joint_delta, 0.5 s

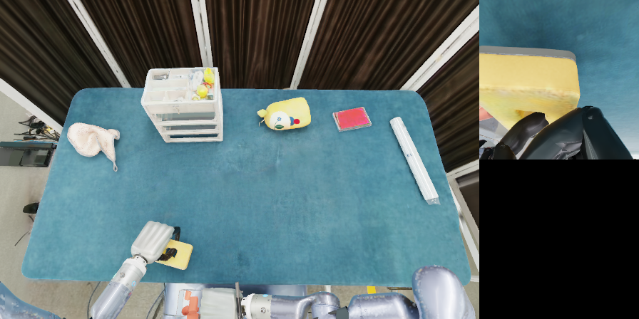R joints 42 -99 9 -103 -114 17 -26, 95 45 54, -57 7 -82, -1 100 10, 2, tips -19 101 98, -42 111 127, -38 81 81, -50 80 68, -57 81 48. L joints -42 -84 16 -116 49 79 35, 270 178 54, -14 -56 -81, 98 -20 -3, 13, tips 12 95 109, 35 112 138, 32 78 86, 43 79 71, 57 78 60. Camera 240 -15 858, 36 1 -93, 3 -100 0

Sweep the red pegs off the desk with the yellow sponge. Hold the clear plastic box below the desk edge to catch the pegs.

R608623474480477590646498t500500501i500500500 L523597540593602417339487t500500501i500500500
